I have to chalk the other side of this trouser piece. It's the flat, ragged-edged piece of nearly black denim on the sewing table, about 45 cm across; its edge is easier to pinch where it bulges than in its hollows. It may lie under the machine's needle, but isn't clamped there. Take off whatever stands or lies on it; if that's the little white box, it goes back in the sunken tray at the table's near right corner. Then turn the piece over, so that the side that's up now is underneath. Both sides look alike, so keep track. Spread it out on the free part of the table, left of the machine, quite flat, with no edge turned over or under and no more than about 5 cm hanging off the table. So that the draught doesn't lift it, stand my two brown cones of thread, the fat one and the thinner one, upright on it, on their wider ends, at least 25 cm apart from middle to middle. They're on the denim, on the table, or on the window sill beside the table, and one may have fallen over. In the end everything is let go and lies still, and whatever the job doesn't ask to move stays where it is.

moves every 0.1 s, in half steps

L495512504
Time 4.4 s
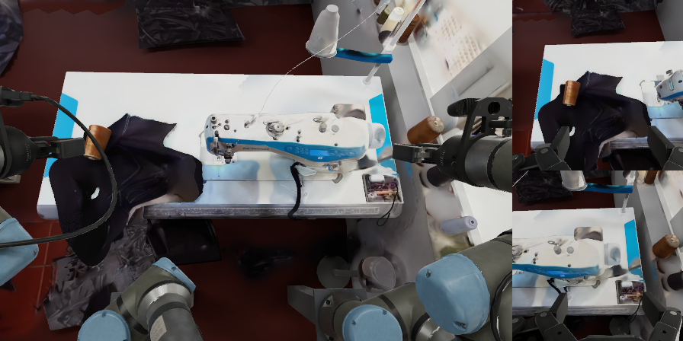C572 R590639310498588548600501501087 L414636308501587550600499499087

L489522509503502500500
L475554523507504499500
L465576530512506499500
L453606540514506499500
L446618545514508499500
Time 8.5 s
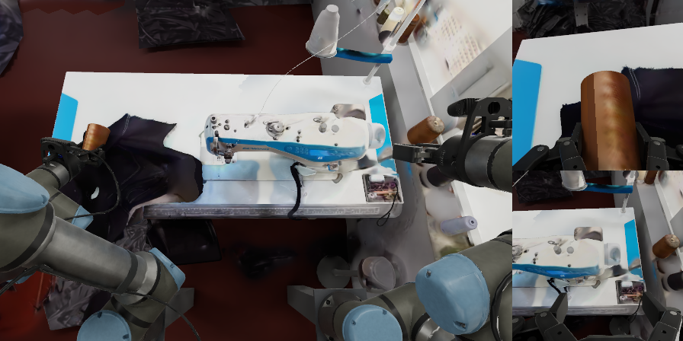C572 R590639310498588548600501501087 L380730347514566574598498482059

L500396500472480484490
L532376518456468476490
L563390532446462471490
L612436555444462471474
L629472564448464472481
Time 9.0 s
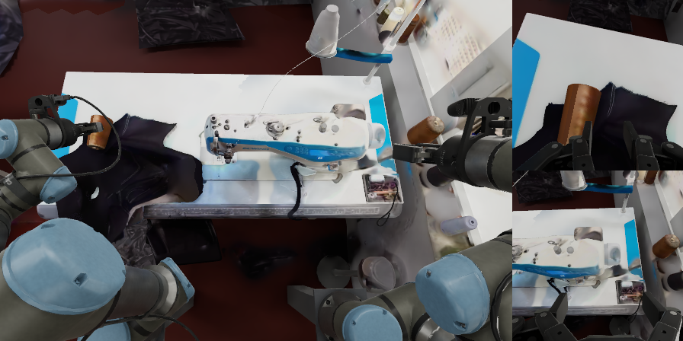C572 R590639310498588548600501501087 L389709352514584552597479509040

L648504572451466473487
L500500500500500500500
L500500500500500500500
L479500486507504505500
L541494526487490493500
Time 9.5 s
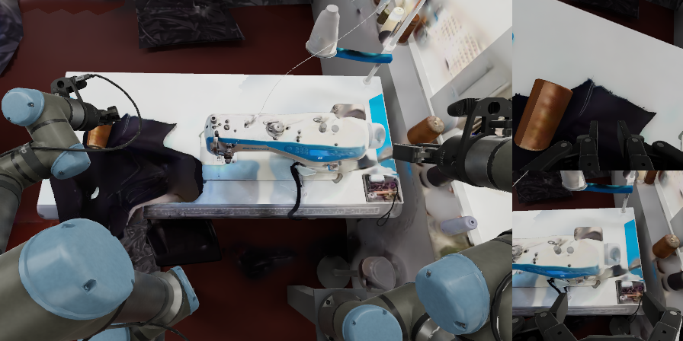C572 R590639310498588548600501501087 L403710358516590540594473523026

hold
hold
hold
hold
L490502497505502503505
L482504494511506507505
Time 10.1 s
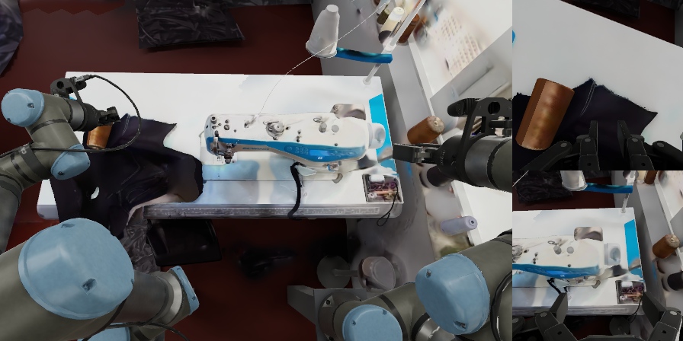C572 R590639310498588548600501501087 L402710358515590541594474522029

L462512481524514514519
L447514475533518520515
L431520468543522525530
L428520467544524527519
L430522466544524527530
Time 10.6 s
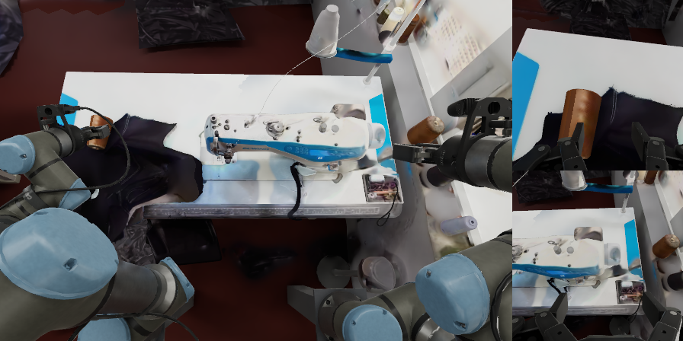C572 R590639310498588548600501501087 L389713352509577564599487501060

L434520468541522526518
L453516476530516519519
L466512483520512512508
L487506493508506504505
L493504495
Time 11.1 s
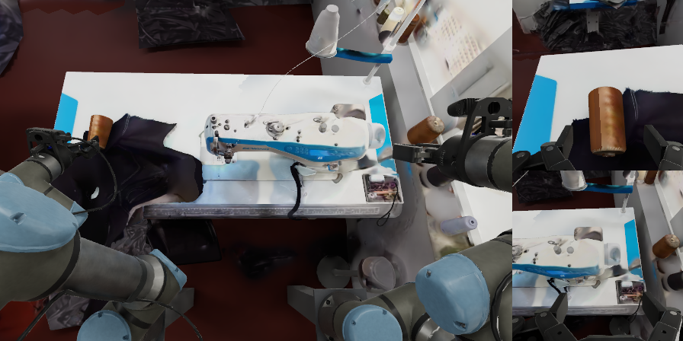C572 R590639310498588548600501501087 L380716348508564576599500490081

hold
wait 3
L504510505
L503520510
L506544521
L504558528
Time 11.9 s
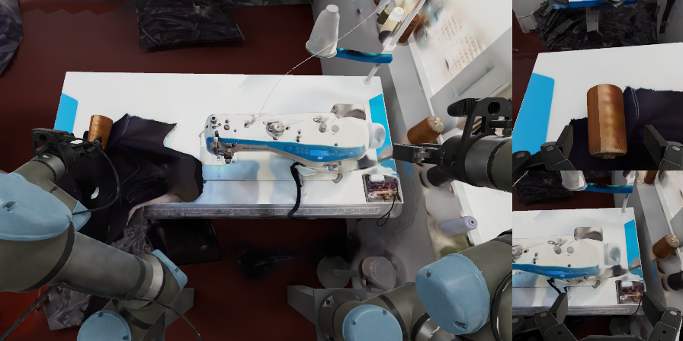C572 R590639310498588548600501501087 L380721350508564576599500490081

L505568532
L504568530
L504554525
L504542518
L500518510500500500460
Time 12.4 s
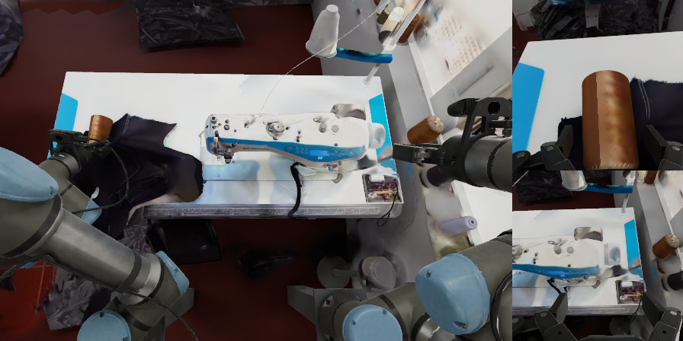C572 R590639310498588548600501501087 L381733355508564576599499490081

L501510504500500500460
L500500503501500502460
L501500502500500500461
L501500502500500500468
L503502500500500500468
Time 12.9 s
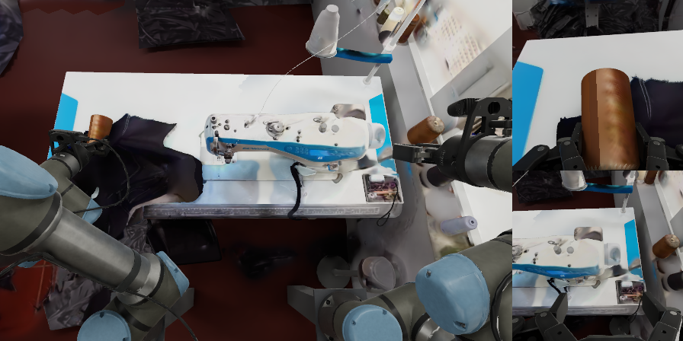C572 R590639310498588548600501501087 L381734355508564576599499490058

L500500500501500502468
hold
hold
hold
L500484500
L500470500
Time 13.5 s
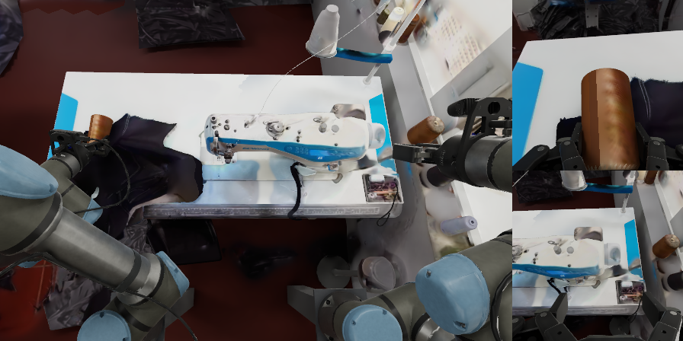C572 R590639310498588548600501501087 L381733355508564576599500490058

L500456500
L500458500
L498472501
L498488501
hold
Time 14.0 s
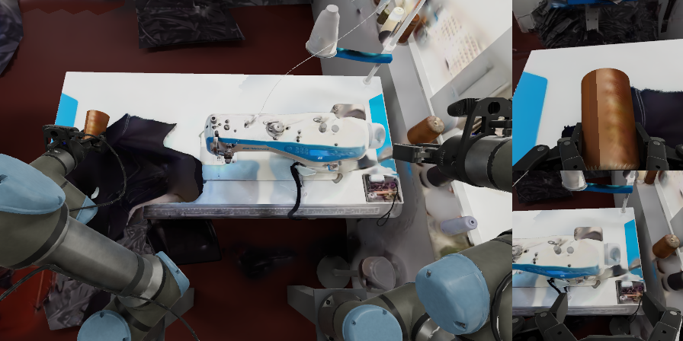C572 R590639310498588548600501501087 L381726355508564576599500490058

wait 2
L507486502495496497490
L517474505489494493490
L545446515475482484490
L566430522464476477490
L604428538452466469490
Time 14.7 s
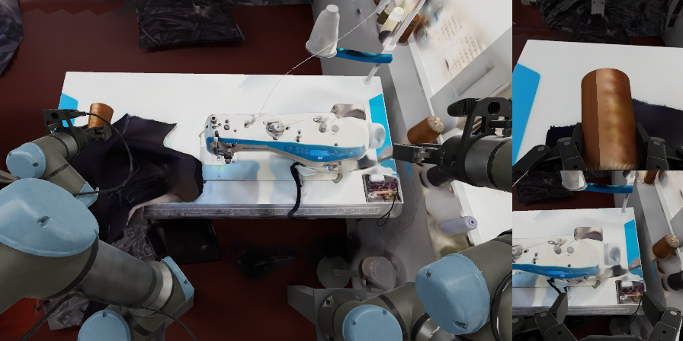C572 R590639310498588548600501501087 L390717358507576565599488503058

L623444546450462466490
L643470558447460465490
L644486560447460465490
L648500562447462465490
L649502560449462464490
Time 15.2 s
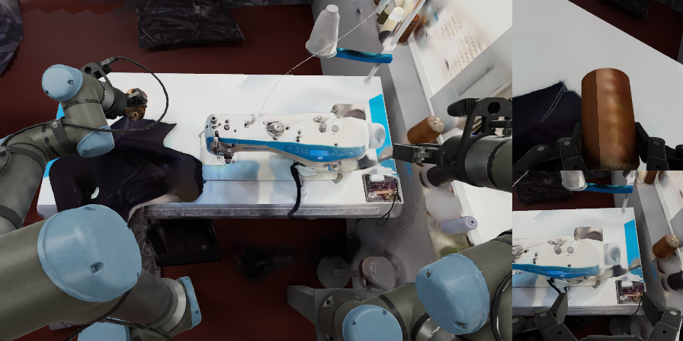C572 R590639310498588548600501501087 L421712371516593533586471541058

L649502560449462464490
L648502562449462464490
L649502563447462465490
L649502563447462465490
L651502562447462465490
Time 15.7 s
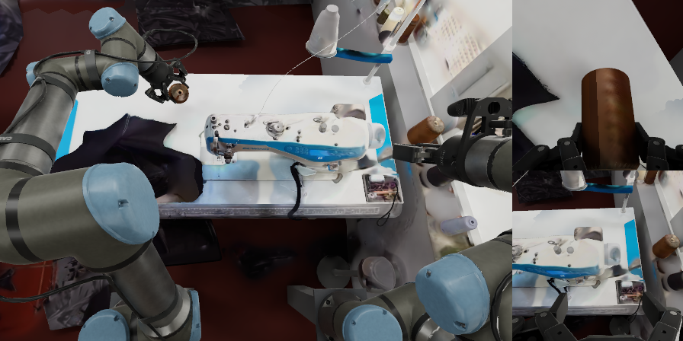C572 R590639310498588548600501501087 L451712384534594505564473572058

L651500562449462464490
L651502562449462464490
L649502560449462464490
L630522553454468470490
L611540545462472474490
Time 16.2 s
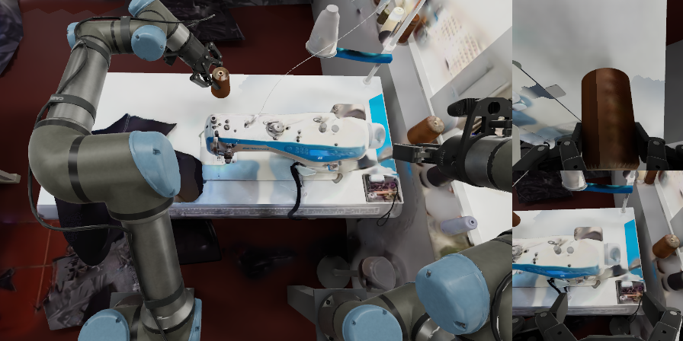C572 R590639310498588548600501501087 L486713399562577483532495595058

L563562525479484486490
L529566511489494493490
L502556499
L502544499
L502522499
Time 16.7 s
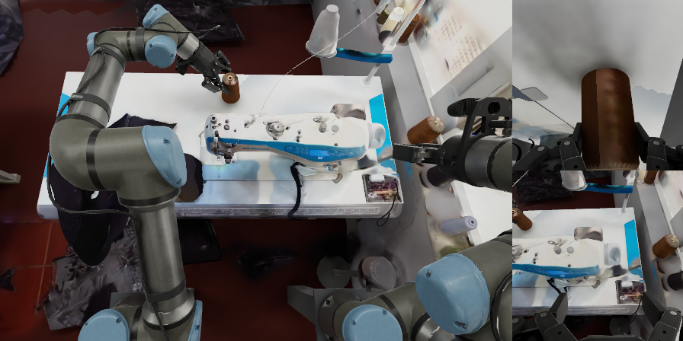C572 R590639310498588548600501501087 L492725401566572481527501596058

L502512499
L500504497
L500504497
L500504497
L502504499
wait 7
L502504499500500500523
L502504499500500500523
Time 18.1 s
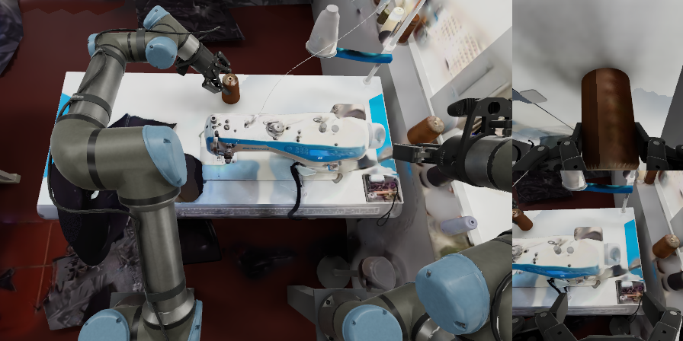C572 R590639310498588548600501501087 L492725401566572481527501596061

L502506499500500500523
L500502500500500500517
L494488502500500500505
L488472504
L471430508507514502500
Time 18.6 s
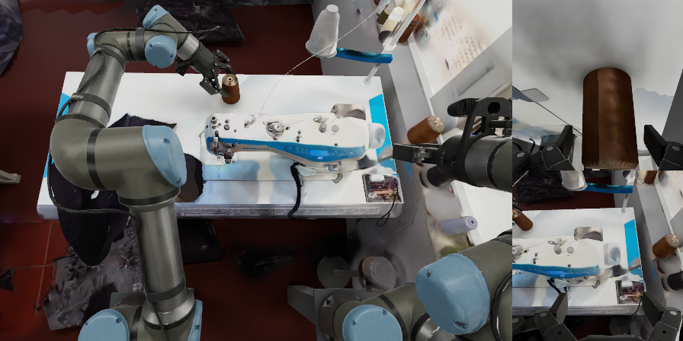C572 R590639310498588548600501501087 L491724401566572480528501596081

L457394513514528502500
L422396498525552503500
L397428482530564502500
L363474458532572505500
L352494451532572505500
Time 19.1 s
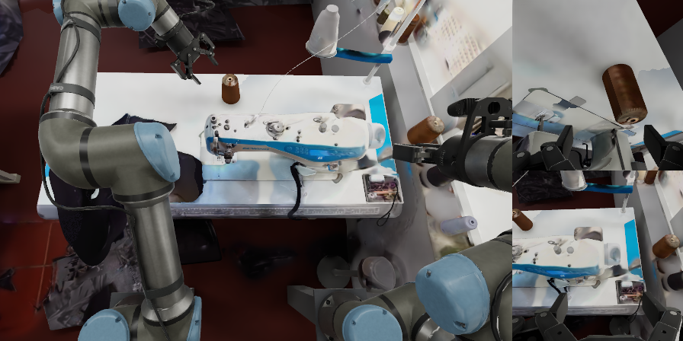C572 R590639310498588548600501501087 L470708397553579468566485574081

L342510441532572505500
L345506442534572504500
L343506443532572505500
L345506442532572505500
L343506443532572505500
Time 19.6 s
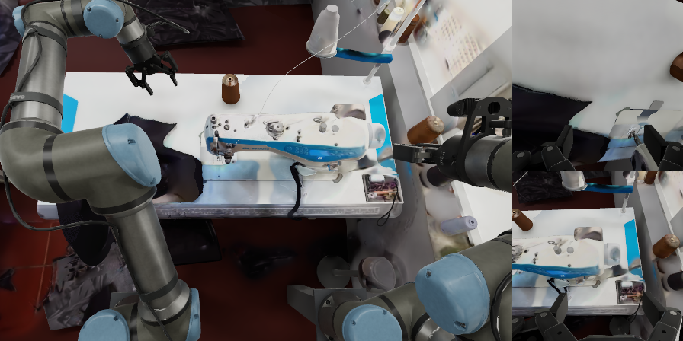C572 R590639310498588548600501501087 L435711384530589465595476521081

L343506443532572502500
L341506444532572505500
L343508443532572505500
L345508442532572505500
L346508443531572504500
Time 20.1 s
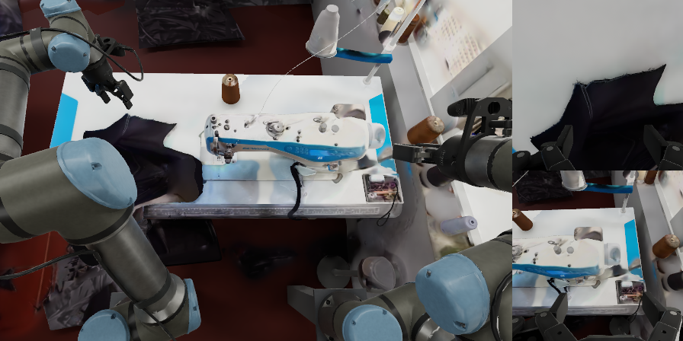C572 R590639310498588548600501501087 L400714371510597477590481461081

L365518451531570504500
L384528459531568504500
L419548472527560505483
L440562479524552504483
L470560491518538504477
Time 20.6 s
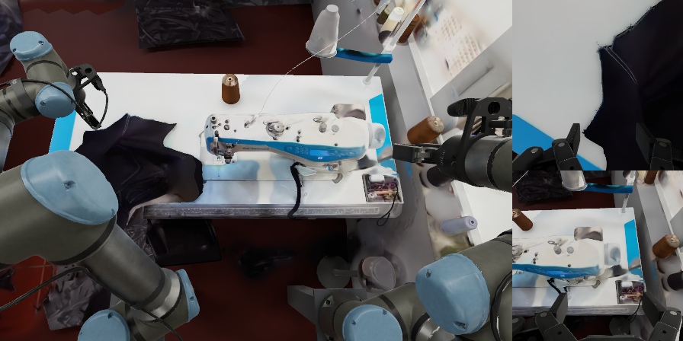C572 R590639310498588548600501501087 L380724363501600496562496421065

L483548495514526502491
L497522502506512501494
L497510500
hold
hold
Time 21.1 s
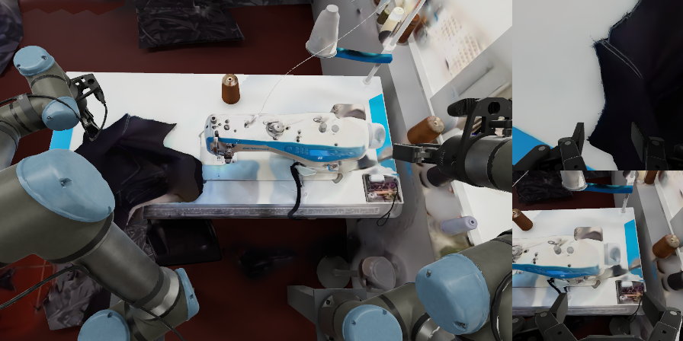C572 R590639310498588548600501501087 L378729363500600499555499416057

hold
L498508501
L500518503
L501534502
L503544500
L503542500
L503536500
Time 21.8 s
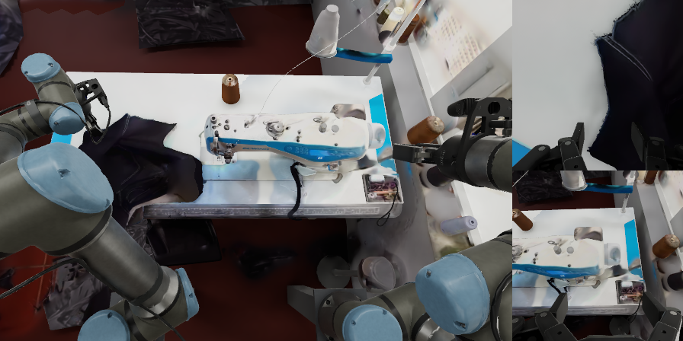C572 R590639310498588548600501501087 L378736364500600500555500416057

L504526499
L504524499
L503514500500500500460
L503510500500500500460
L502504499500500500460
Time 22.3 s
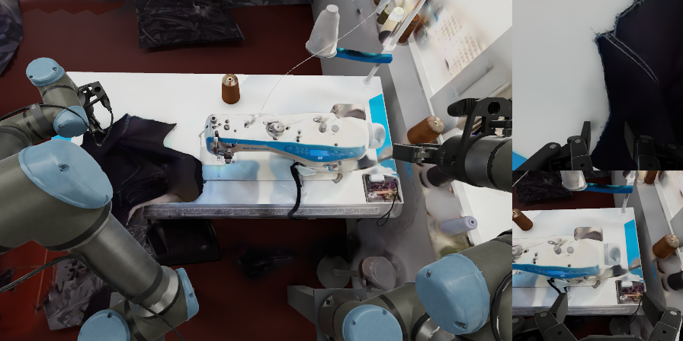C572 R590639310498588548600501501087 L378739364500600500555500416035

L503504498500500500460
L503502498500500500472
L503502498500500500484
L503502498500500500491
L502500499500500500491
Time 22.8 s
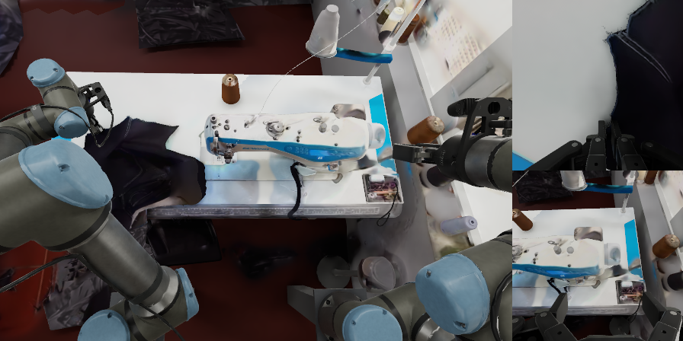C572 R590639310498588548600501501087 L378739364500600500555500416009

L502500499500500500491
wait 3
L502490503
L502480506500502500491
L508462519500506500491
L510452533500510500491
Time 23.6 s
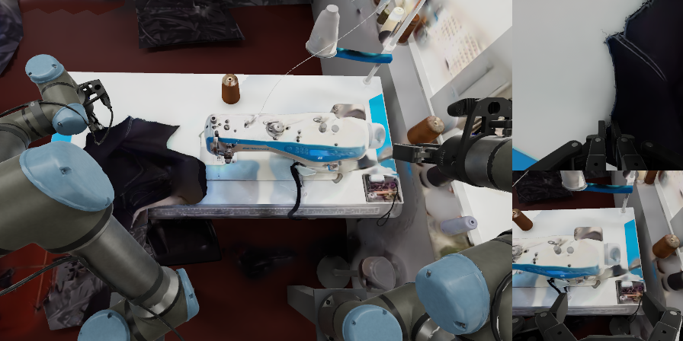C572 R590639310498588548600501501087 L379735365500600500553500415009

L521444555503518500491
L526444569504522502491
L534442585509528505491
L538446587512528506491
L540448593514530504491
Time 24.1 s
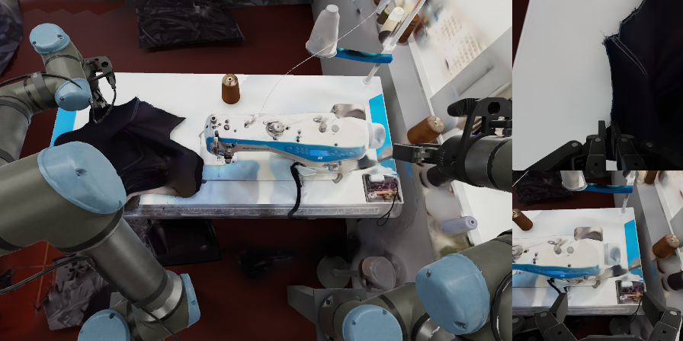C572 R590639310498588548600501501087 L386723382497600506536507407009

L541448597514530504491
L540446599514530504491
L540442596514528504491
L537436596517526502491
L536430597518524504491
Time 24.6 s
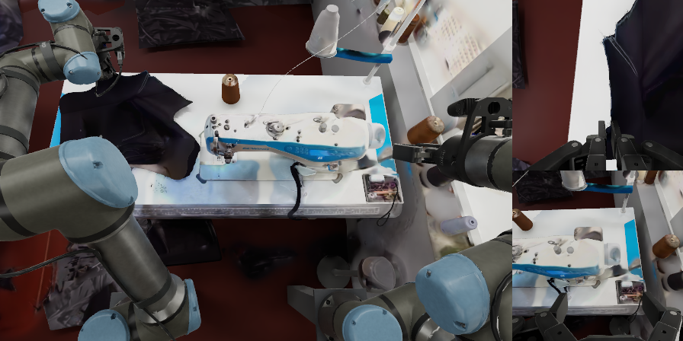C572 R590639310498588548600501501087 L395709403497598518515519403009

L527414596522520503491
L521402598525518503491
L513384597531516501491
L510374599534516501491
L504358602537510502491
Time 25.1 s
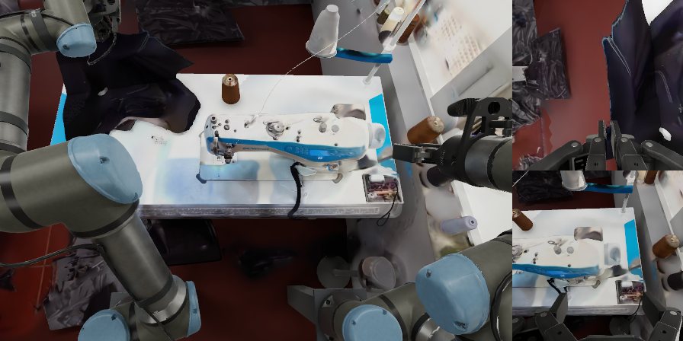C572 R590639310498588548600501501087 L399684425499592540502540408009

L500352607537504502491
L498348614538500500491
L498350621540500499491
L497358622538500500491
L498366621537500502491
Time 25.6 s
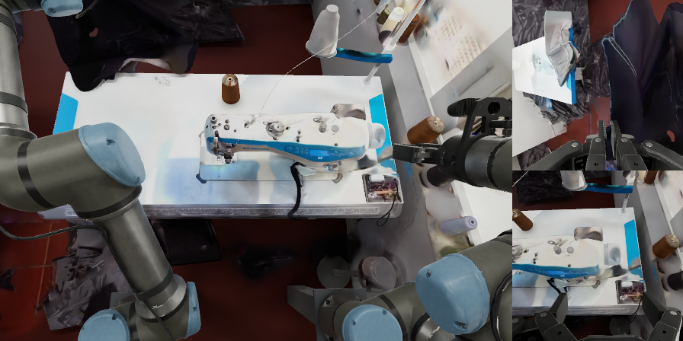C572 R590639310498588548600501501087 L399650451499575566501566425009

L500454536518500501491
L501542453502500499491
L502616376486500498491
L496604368488500501491
L499604353488500501491
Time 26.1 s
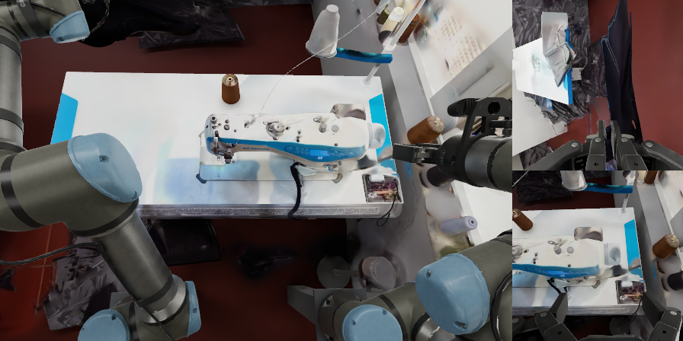C572 R590639310498588548600501501087 L400663437499576565501565424009

L497596347488500501491
L498586339487500500491
L497582337487500500491
L500580335489500499491
L498582336490500500491
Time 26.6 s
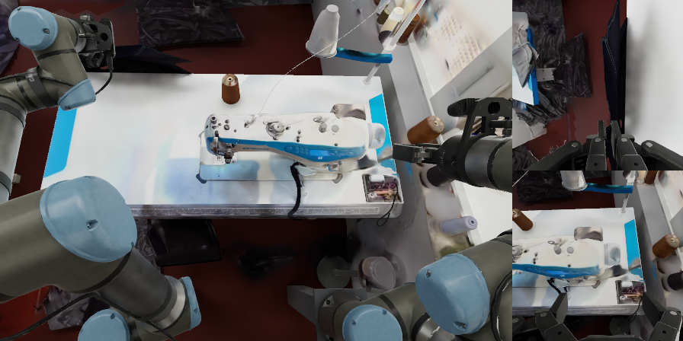C572 R590639310498588548600501501087 L400683400500582557501557418009

L499582338488500501491
L498582336488500501491
L499582338487500500491
L498582336487500500491
L499582338487500500491
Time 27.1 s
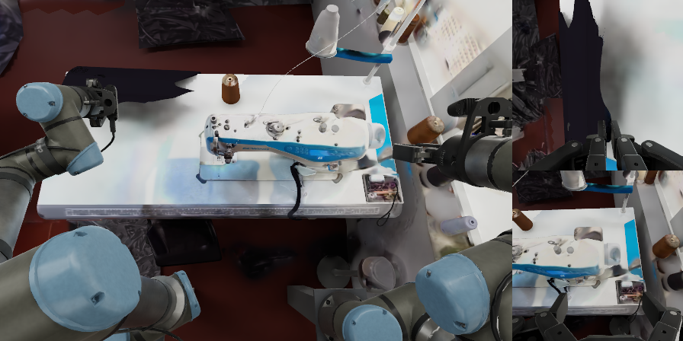C572 R590639310498588548600501501087 L401702363500587548501548413009

L498584336487500500491
L498584336487500500491
L499584338487500500491
L501586346488498501491
L500588355490498500491
